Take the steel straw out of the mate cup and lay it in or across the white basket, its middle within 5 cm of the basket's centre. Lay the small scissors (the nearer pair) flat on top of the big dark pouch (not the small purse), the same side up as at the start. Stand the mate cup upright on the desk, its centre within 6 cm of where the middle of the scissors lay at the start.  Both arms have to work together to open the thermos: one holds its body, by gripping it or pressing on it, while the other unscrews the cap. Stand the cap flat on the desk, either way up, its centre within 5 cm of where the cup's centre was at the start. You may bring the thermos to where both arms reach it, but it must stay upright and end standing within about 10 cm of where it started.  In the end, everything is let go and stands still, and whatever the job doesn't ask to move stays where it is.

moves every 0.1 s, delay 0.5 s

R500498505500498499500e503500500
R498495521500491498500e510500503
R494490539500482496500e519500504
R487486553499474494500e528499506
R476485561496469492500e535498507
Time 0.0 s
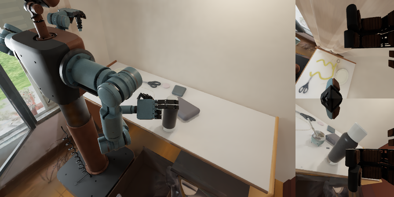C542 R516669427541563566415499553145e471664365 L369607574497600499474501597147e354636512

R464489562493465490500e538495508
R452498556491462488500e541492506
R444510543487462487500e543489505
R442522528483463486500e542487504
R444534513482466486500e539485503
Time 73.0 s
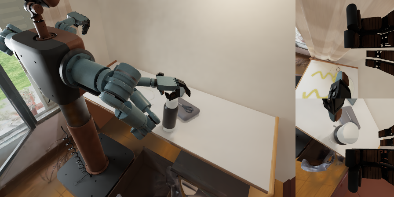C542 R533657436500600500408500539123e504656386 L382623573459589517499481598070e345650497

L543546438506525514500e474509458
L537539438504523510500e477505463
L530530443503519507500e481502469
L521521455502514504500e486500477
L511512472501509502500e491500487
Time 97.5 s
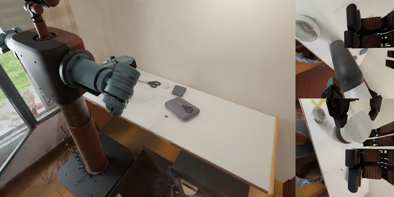C542 R460660503500600499407500464063e466646417 L447678519548562438566521572142e322663486

hold
hold
hold
L502505499e504500496
L508518495501499500500e513499486
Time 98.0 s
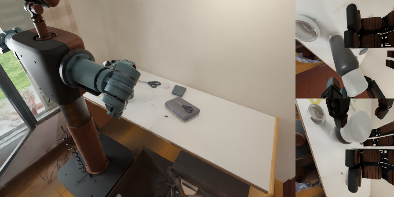C542 R460668505500600500407500464063e465647416 L447678519548562438566521572142e323663485

L514531486e523497476
L517536472e527495473
L516531466e525494475
L511519473497501500500e517495483
L504507488e506498493
L501501498
hold
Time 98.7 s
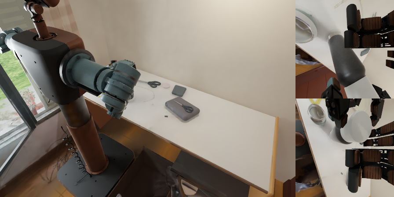C542 R460668505500600500407500464063e465647416 L452688513548564440566519573142e329662480

hold
hold
hold
L500500500500500500460
L500500500500500500460
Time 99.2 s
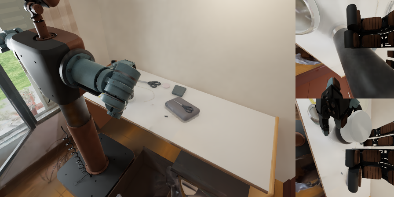C542 R460668505500600500407500464063e465647416 L455693506547563438566521572142e335661474

L500500500500500500460
L500500500500500500460
L500500500500500500460
L500500500500500500460
L500500500500500500460
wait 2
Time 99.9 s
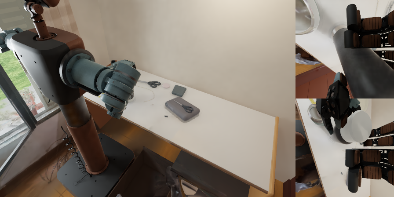C542 R460668505500600500407500463063e466647416 L455693506547563438566521572092e335661474

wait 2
R501500500500491500490
R501500500500483500490
R503501499500482500490
R504501499500482500490
R504500500500482501490
R503500500500482500490
R503500499500482500490
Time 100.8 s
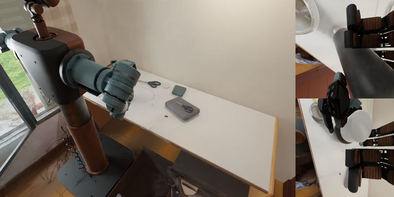C542 R460668505500600500412500452063e473649414 L455693506547562438566521572092e335661474

R504500499500482500490
R504500500500482500490
R504500500500482499490
R504500500500482499490
R504500501500482500490
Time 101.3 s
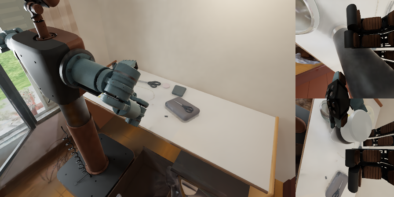C542 R460668505500600500437500422064e495650405 L455693506547562438566521572091e335661474

R505501501500482500490
R505501501500482499490
R504500501500482499490
R504500501500482499490
R504501501500482499490
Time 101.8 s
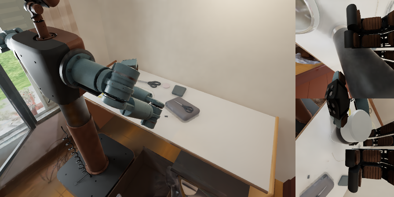C542 R461668505500600500465500406063e511646400 L455693506547562438566521572090e335661474

R503502501500482501490
R501501501499483502490
R500500502499483502490
R500499502500482501490
R500499502500482500490
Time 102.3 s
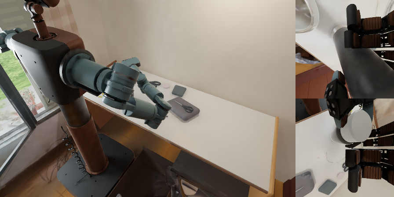C542 R461668506502600500501500400063e515644397 L455693505547562437567521572090e335661474

R501499502500482500490
R501499502499482501490
R500499502499490500490
hold
hold
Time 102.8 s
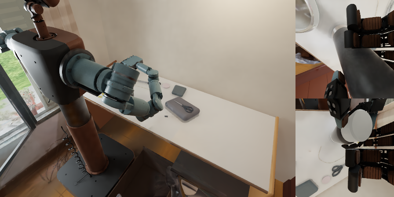C542 R462668506501600501538501407062e508645406 L455693505547562437567521572090e335661474

hold
R500498500e500499501
R500493500e502498501
R500492500e503497500
R500496500e502498500
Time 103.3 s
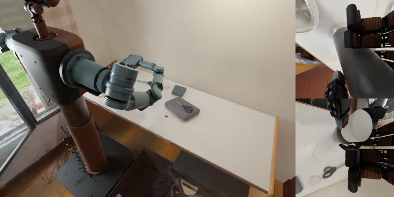C542 R462668507500600500549500413061e507639414 L455693505547562437567521572090e335661474

hold
hold
hold
hold
R500490500e503497501
R500472500e509491501
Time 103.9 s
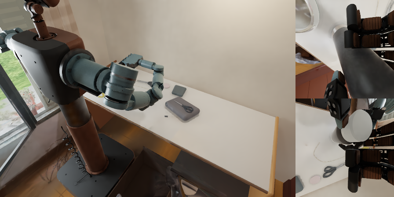C542 R462667507501600500549499413061e508638414 L455693505547562437567521571090e335661474

R500468500e511490502
R501484500e505494501
R501497500
hold
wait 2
R501498500e501499500
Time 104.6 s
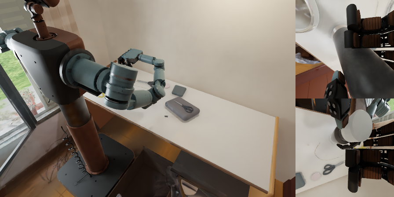C542 R462656507500600500549500413061e511636414 L455693505548562437566521572090e335661474

R503492500499503499490e505498498
R505485500498506498490e510496495
R507477500499508498490e513495493
R508472500500509498490e515494491
R506469499501510499490e515493491
R504469499503509500490e514494490
R503474498504507501490e511495492
R502483498502504501490e507497495
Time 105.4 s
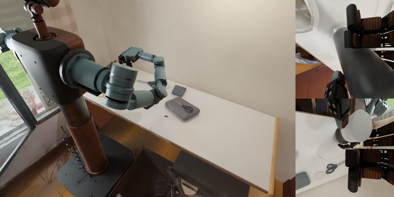C542 R463651506502600496542496409061e514635412 L455693505548562437566521572090e335661474

R501494499e503498498
hold
hold
hold
hold
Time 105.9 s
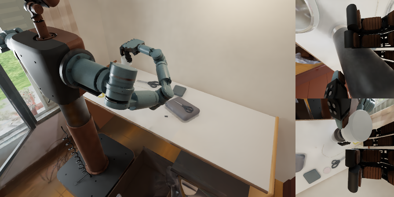C542 R465637506500600499528499404061e520632408 L455693505548562437566521572090e335661474

R502503501500501500490e500501499
R509511504498505500490e500504496
R519523507496511501490e500508492
R528535509494515501490e499512487
R536545508493519502490e499515484
R543552506493522502490e498517479
R548559501493523501490e497518477
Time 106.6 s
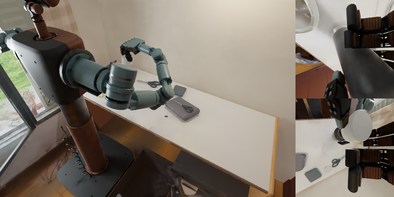C542 R467638506500600498525498403061e521633406 L455693505548562437566521572090e335661474

R551562495494524500490e497518474
R552562487496524499490e496518471
R551561480498523497490e495517468
R546558474500520497490e495515467
R540553469501516496490e494513467
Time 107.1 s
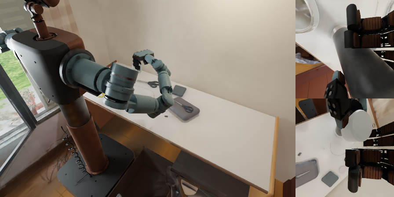C542 R490666510493599487484486402061e520641396 L455693505548562437566521572090e335661474

R534547465502512494490e493511467
R524542462503509495490e493509467
R515536461504505496490e494506469
R506530462504502496490e494504471
R500526465503499497490e495503474
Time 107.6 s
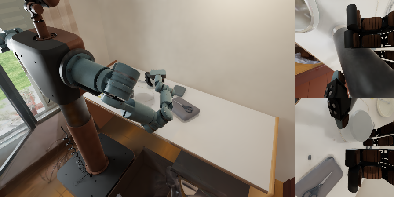C542 R512693500492599489451487414061e517648382 L455693505548562437566521572090e335661474

R495521468503498498490e495501478
R494516473502497498490e496500482
R493512480501497500490e498500487
R496507488e498500493
R499503495e499500497
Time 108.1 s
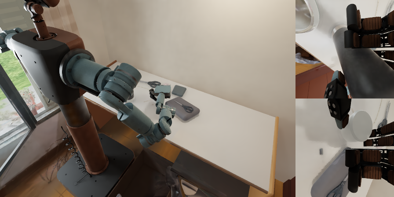C542 R518711479499600498444498417061e514651366 L455693505548562438566521572090e335661474

hold
hold
hold
hold
R500508500e498502505
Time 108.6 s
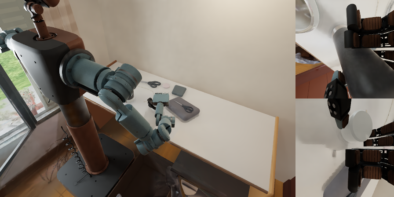C542 R516715472500600500447499415061e513652361 L455693505548562438566521572090e335661474

R500522500e495505513
R499525500e494506515
R499512500e497503508
R500502501
hold
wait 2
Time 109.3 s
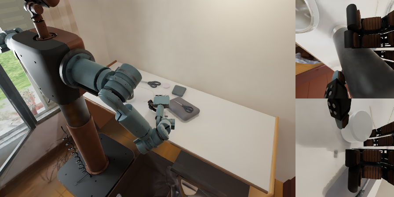C542 R517722472499600499446499416061e512653363 L455693505548562438566521572090e335661474

hold
R500500500500500500540 L500500500500500500540
R500501499500500500540 L500500500500500500540
R500500500500500500540 L500500500500500500540
R500500500500500500540 L500500500500500500531
R500500500500500500540 L500500500500500500523
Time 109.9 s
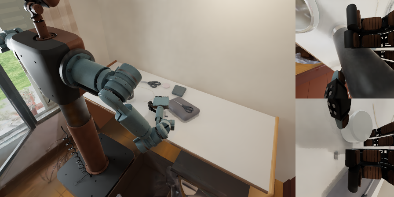C542 R517723472500600500446500416061e511653364 L455693505548562438566521572090e335661474

R500500500500500500532 L500500500500500500509
R500500500500500500517
R500500500500500500507
hold
hold
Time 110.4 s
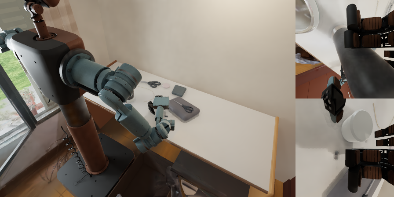C542 R517723472500600500446500416126e511653364 L455693506547562438566521572141e335661474

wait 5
L498497505e497501501
L493491517501499500500e491503508
L487482529502498500500e482505516
L483473534502498500500e476506523
L481467531e472505528
L481465523e472502529
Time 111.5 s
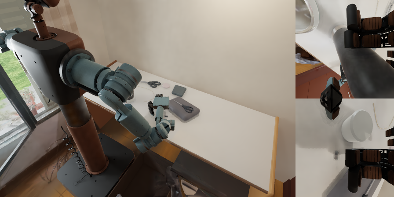C542 R517723472500600500446500416142e511653364 L454692507547562438566521572142e332661476

L482467513500502500500e474500526
L485473504498502500500e478499521
L490484501e487499512
L496494500e494499506
hold
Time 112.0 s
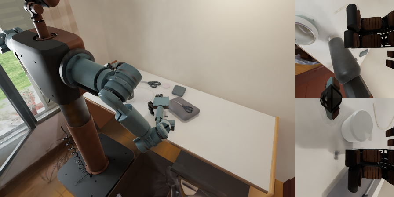C542 R517723472500600500446500416142e511653364 L446678522549563440564520574142e323663485

hold
hold
hold
hold
hold
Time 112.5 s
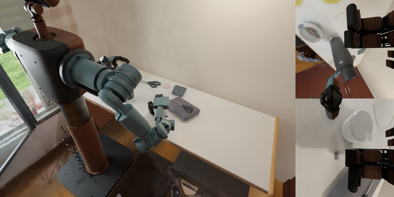C542 R517723472500600500446500416142e511653364 L442671523548562438565522573142e316663491

hold
R486491507503500502500e495503499
R458468522510500508500e483510497
R442449530515502514500e474514495
R456456522513502512500e478511496
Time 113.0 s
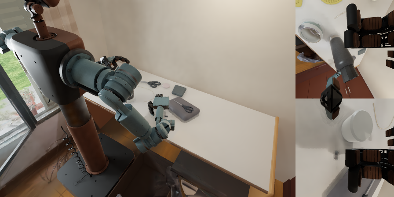C542 R517723472500600500446500416142e509654364 L442671523548563438565522573142e316663491

R481481508505501505500e490505498
R497497501
hold
hold
hold
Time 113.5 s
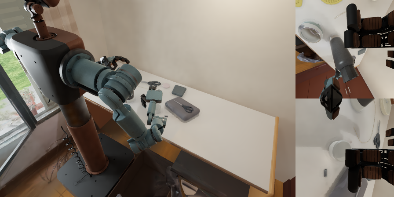C542 R498706482485597517445506417143e505657363 L442671523548563438565522573142e316663491

R477484509507501510500e489505503
R434445525521505530500e465514511
R416417530528509544500e445518515
R441433518521508537500e452512512
R477471506508504516500e478504505
R496496501501501503500
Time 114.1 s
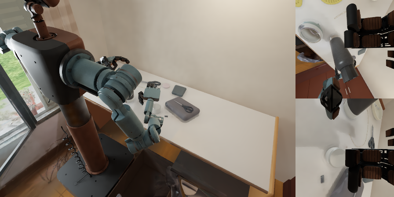C542 R491698485474593527441507419143e497660364 L442671523548563438565521573142e316663491

hold
hold
hold
hold
R499502502e498500503
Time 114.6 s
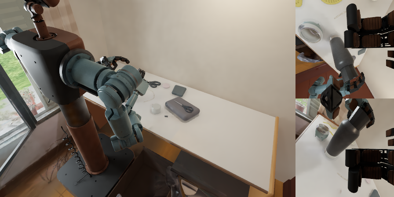C542 R471677492445567550433500426143e484664369 L442671523548563438565521573142e316663491

R496509507500501500500e494501509
R491517512499501501500e490501518
R486521516e487501525
R483522519500501501500e484499530
R480520519e483498532
R479516517500499499500e483496530
R481512514e485495526
R485508511501499499500e488495521
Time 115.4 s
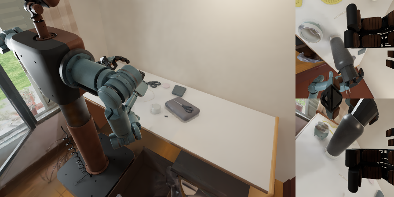C542 R468684496445567550432498427143e480664374 L442671523548563438565521573142e316663491

R490505507e492496514
R496501503e497499505
hold
hold
hold
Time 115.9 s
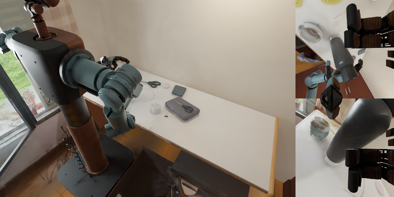C542 R458692504444567550432499426143e473663387 L442671523548563438565521573142e316663491

hold
R500500500500500500460
R500500500500500500460
R500500500500500500460
R500500500500500500460
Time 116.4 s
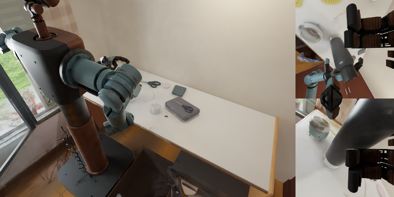C542 R457693505445567550433500426143e472662390 L442671523548563438565521573142e316663491

R500500500500500499460
R500501500500500499460
R500500500500500500460
hold
hold
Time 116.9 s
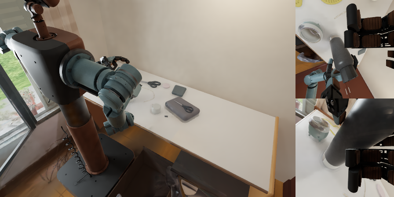C542 R458692505445566551432500426092e472662390 L442671523548563438565521573142e316663491

hold
hold
R500496500e501501497
R500486500e503503491
R500478500e505503486
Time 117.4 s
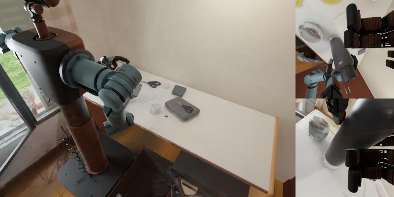C542 R457692505445566551432500426092e472662389 L442671523548563438565521573142e316663491

R499481498500500501460e503503488
R500489499501500501460e502501495
R500497500501500501460
hold
hold
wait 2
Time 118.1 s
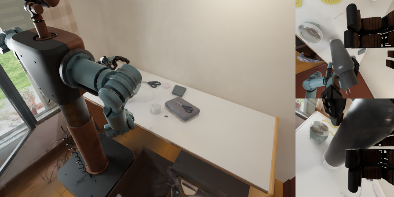C542 R457686504446568549433500426090e473663385 L442671523548563438565521573142e316663491

R508495498501503500490e499501497
R530486492504512501490e496502491
R559477480506524502490e492503483
R585475462506535502490e489504476
R601480439504542502490e486503472
R605489417501546502490e485502469
R596497401498547503490e485500471
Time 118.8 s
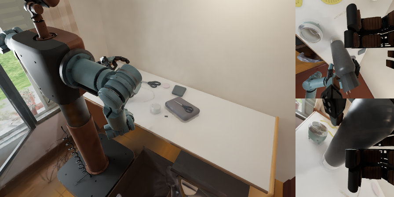C542 R463683503450566556427502432089e472663382 L442671523548563438565521573142e316663491

R576503398495542504490e486499474
R552505413495533503490e489498478
R527504445497520502490e493498487
R509501480499507501490e497499495
R501500497
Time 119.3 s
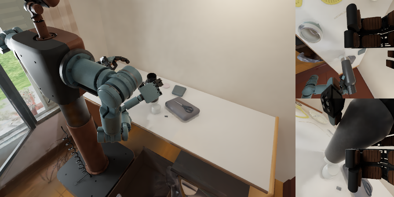C542 R515675466505564577400502505089e466664370 L442671523548563438565521573142e316663491

hold
hold
hold
hold
R501505499e501500500
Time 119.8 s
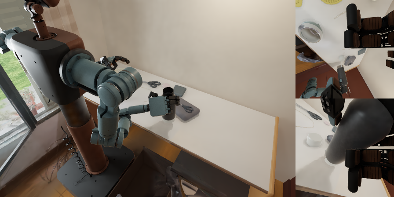C542 R529676442527568569407500536089e463664363 L442671523548563438565521573142e316663491

R503517496e502501502
R504531493499501500490e503501504
R505536489e504501506
R505532488499501500490e504501505
R503521491e503501505
R501509496e501500503
R500503499
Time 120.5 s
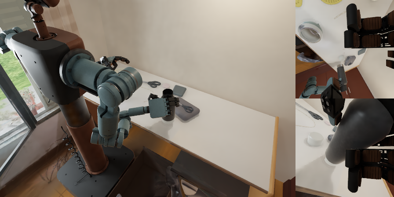C542 R530683441527567569407500536089e463664364 L442671523548563438565521573142e316663491

hold
hold
hold
hold
R501501499499501500540
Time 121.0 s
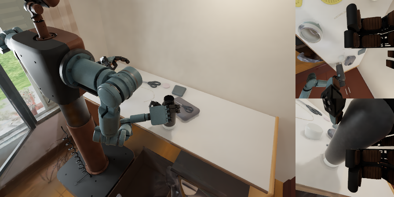C542 R531690438528565571407501537090e464664366 L442671523548563438565521573142e316663491

R501501499499501500540
R500502500500500501540
R500500500500500500530
R500500500500500500523
R500500500500500500509
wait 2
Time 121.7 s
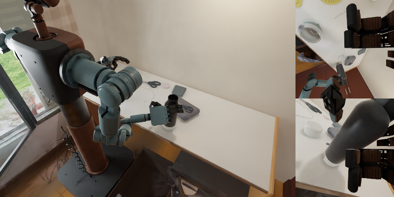C542 R531691438528566569407501537127e464664366 L442671523548563438565521573142e316663491

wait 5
R499498499e499500498
R497493494e497499491
R495486489e495497482
R493479484e493495476
R491475481e492493472
R491474480e492492472
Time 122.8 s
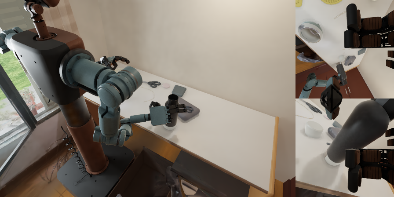C542 R531690437529567569407500538142e463664363 L442671523548563438565521573142e316663491

R493474481e493492474
R495478484e494492479
R497487490e496495487
R498496496e499498495
hold
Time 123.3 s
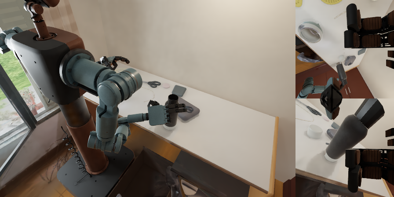C542 R528680428529567569408500539142e461662355 L442671523548563438565521573142e316663491

hold
hold
hold
hold
hold
